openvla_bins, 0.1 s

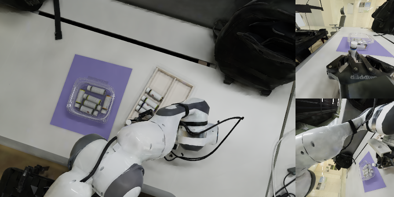R -69 101 1277, -94 -9 32, 16 -97 19, 22. Camera 1334, -1 -19 -98

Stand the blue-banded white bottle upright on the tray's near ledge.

128 128 128 128 128 128 1
